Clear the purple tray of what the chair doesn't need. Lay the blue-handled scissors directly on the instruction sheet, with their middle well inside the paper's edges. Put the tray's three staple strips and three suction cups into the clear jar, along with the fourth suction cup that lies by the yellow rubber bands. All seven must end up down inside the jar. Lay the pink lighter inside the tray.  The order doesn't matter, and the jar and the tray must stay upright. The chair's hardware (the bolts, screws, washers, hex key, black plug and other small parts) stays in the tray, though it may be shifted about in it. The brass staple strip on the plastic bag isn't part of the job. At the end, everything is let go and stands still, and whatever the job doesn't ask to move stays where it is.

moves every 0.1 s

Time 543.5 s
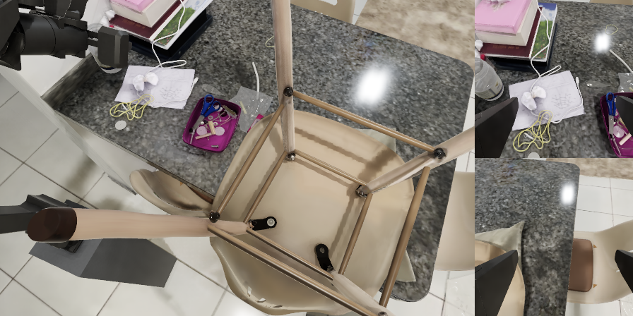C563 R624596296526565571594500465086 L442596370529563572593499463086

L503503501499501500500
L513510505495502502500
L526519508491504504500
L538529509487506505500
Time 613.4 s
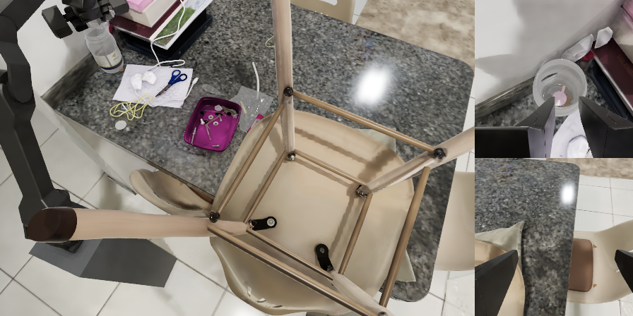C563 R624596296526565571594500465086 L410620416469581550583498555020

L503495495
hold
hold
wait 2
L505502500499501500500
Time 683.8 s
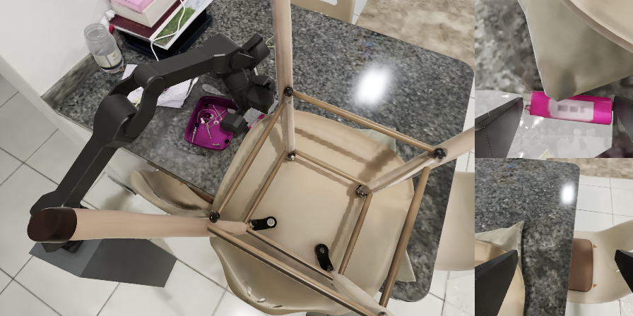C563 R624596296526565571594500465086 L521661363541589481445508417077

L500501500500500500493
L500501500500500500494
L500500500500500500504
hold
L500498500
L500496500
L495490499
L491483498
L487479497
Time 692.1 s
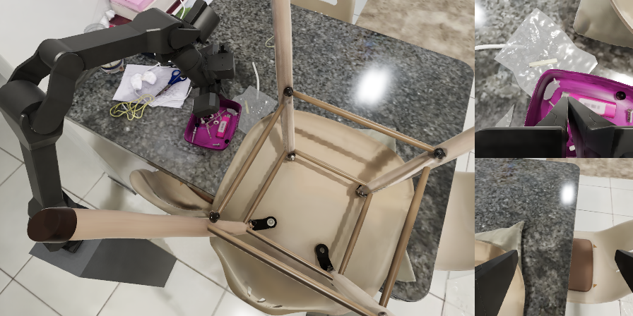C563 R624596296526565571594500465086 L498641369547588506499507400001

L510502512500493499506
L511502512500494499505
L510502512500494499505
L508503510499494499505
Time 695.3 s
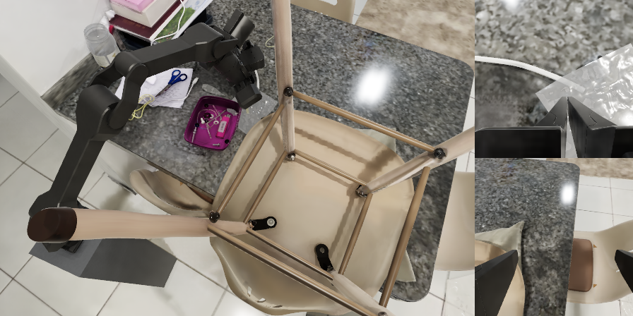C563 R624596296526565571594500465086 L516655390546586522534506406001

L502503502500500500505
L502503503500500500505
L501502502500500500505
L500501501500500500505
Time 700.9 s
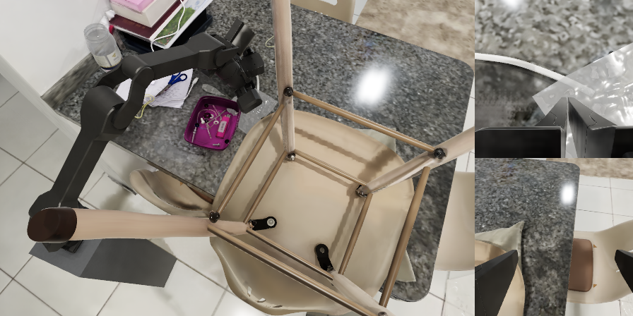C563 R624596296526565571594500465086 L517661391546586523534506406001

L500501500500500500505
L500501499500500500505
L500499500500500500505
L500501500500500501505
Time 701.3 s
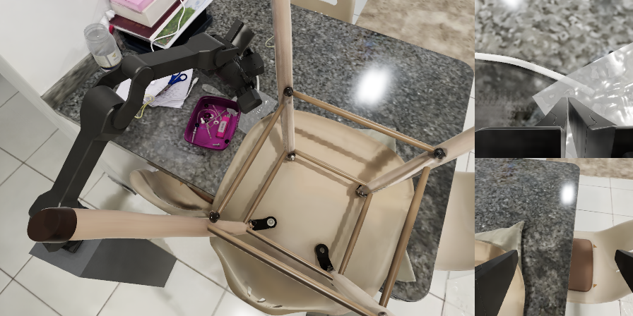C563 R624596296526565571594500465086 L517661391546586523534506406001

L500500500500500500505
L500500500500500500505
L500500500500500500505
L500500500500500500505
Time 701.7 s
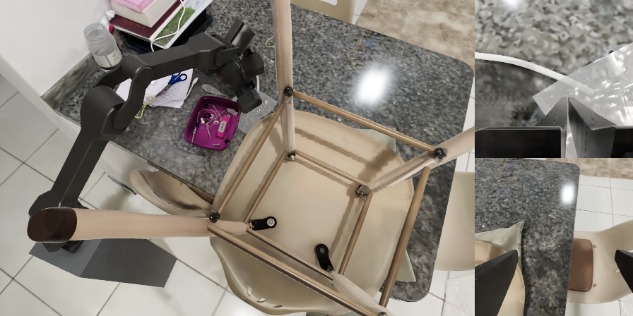C563 R624596296526565571594500465086 L517661391546586523534506406001

L500500500500500500505
L500500500500500500505
L498500500500500500505
L496500501500500500505
L495501500500500500505
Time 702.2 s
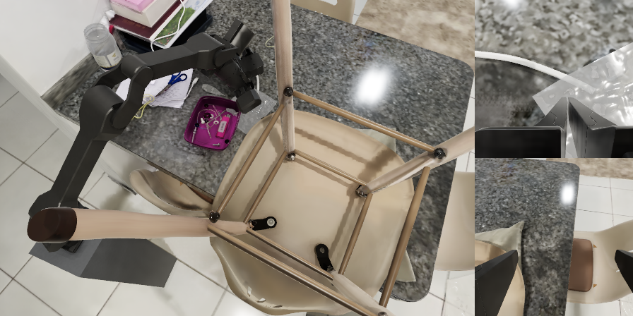C563 R624596296526565571594500465086 L516662391546586523534506406001

L496501501500500500505
L497501500499500500505
L496500501500500500505
L495500501500500500505
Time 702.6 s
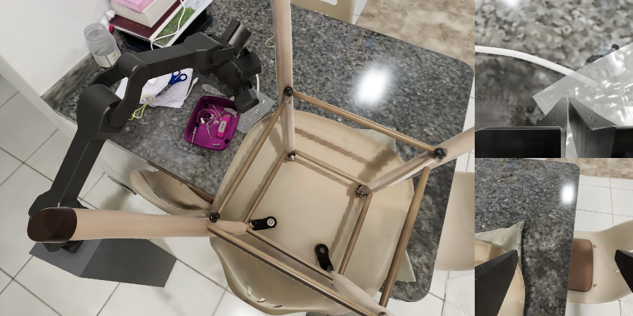C563 R624596296526565571594500465086 L515662392546586522534506406001

L496501501500500500505
L498501501500500500505
L499501500500500500505
L499500500500499500505
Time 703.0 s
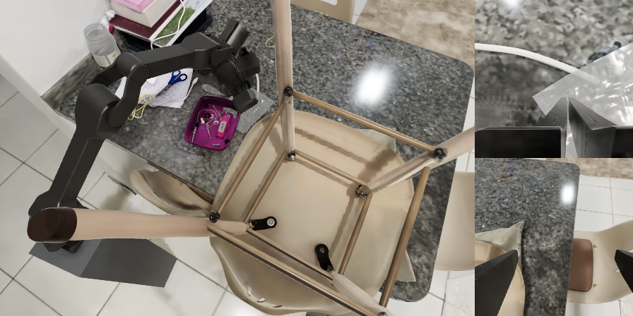C563 R624596296526565571594500465086 L514662392547586523534506406001

L499500500500499500505
L500500500500500500505
L500500500500500500505
L500499501500496500505
L499501500499492500505
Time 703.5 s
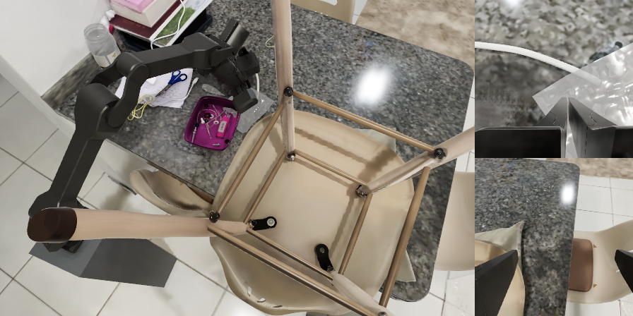C563 R624596296526565571594500465086 L514662392546586524537506407001

L499501500499490500505
L500501500500490500505
L499500500500491500505
L500500500500491500505
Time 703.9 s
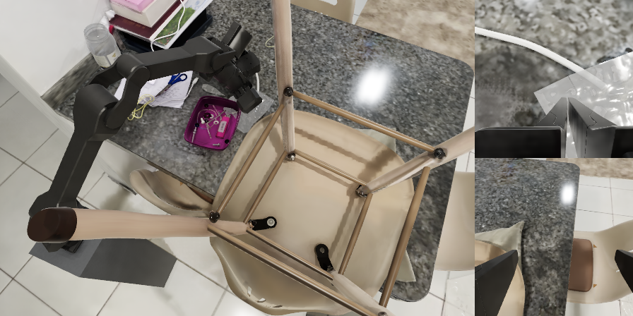C563 R624596296526565571594500465086 L514662392542586530549506413001

L499501500499494500505
L500500500500498500505
L500500500500500500505
L500501499500500500505
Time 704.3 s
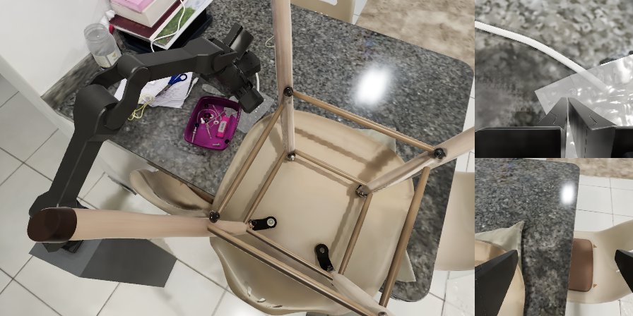C563 R624596296526565571594500465086 L514662392541586531552506415001

L500495499500500500505
L500490499500500500505
L498484500500500500505
L497480500500500500505
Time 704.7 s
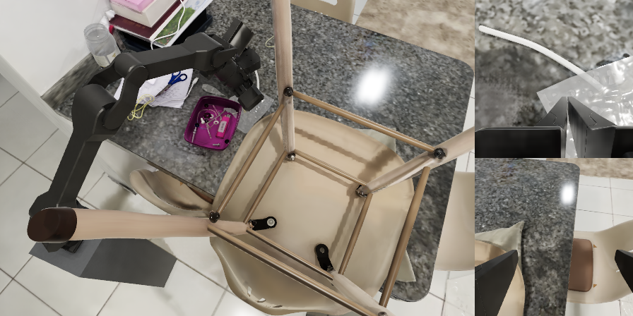C563 R624596296526565571594500465086 L513658392540586531553506415001

L499487500500500500505
L500494500500500500505
L500499500500500500505
L500500500500500500505
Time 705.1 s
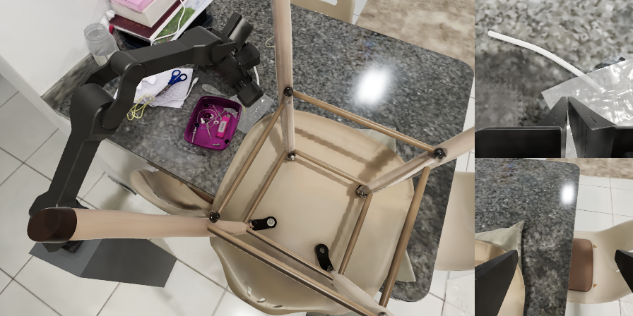C563 R624596296526565571594500465086 L513655392540586531553506415001

L500500500500500500505
L489485494500500500540
L478469488500500500540
L472459485501500499540
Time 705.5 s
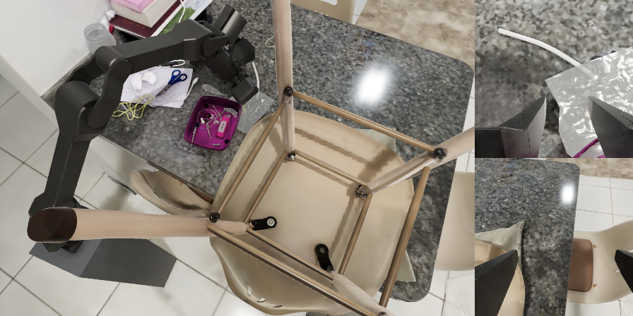C563 R624596296526565571594500465086 L508647389540586531553506415043

L472459486501500499540
L472462485500500500537
L472461485500500500518
L483475490
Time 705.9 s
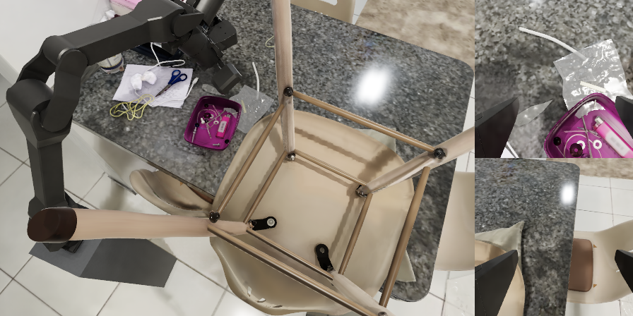C563 R624596296526565571594500465086 L497632384541585532553506415085

L495492497
hold
hold
hold
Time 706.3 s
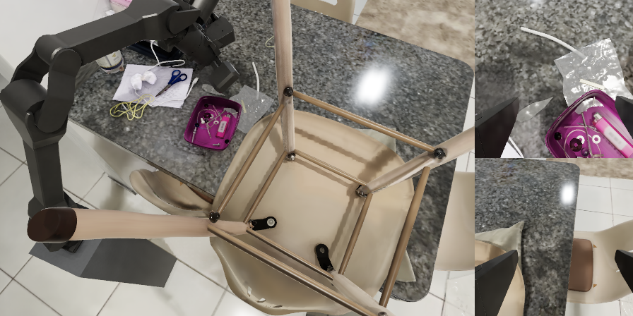C563 R624596296526565571594500465086 L497631384541586532553506415085

hold
hold
hold
hold
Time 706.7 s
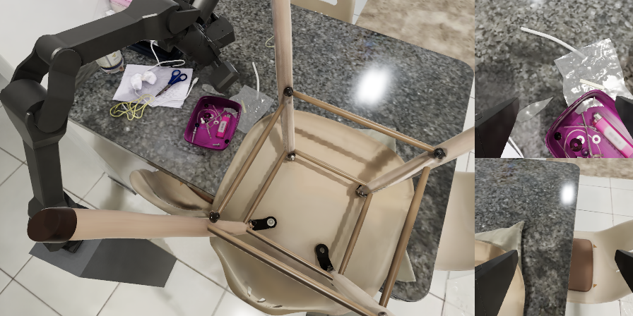C563 R624596296526565571594500465086 L497631384541586532553506415085

hold
hold
hold
hold
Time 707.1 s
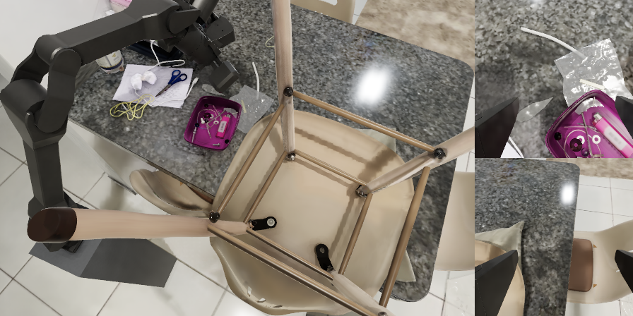C563 R624596296526565571594500465086 L497631384541585532553506415085

hold
hold
hold
hold
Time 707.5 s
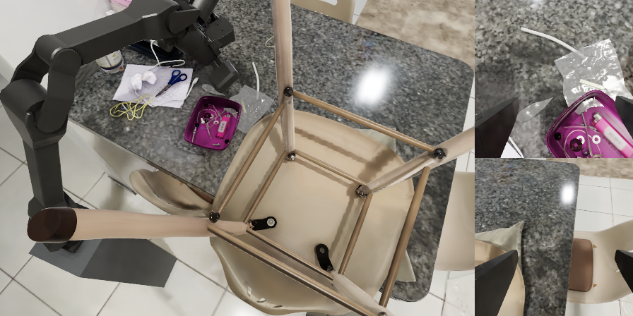C563 R624596296526565571594500465086 L497631384541585532553506415085

done
